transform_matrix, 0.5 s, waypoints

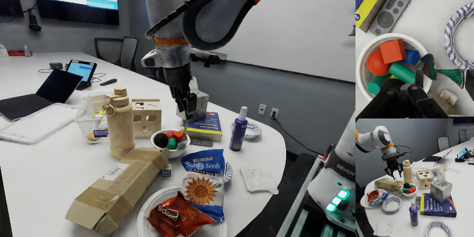R 424 167 211, -1 -32 -95, -95 30 -9, 48. Camera 69 566 444, 63 -64 -43, -69 -72 6
matrix: -0.310 -0.951 -0.010 0.424 -0.898 0.296 -0.325 0.167 0.312 -0.092 -0.946 0.211; gripper: 0.048

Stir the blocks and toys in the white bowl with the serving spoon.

matrix: -0.301 -0.954 -0.022 0.420 -0.899 0.291 -0.326 0.191 0.317 -0.078 -0.945 0.298; gripper: 0.087
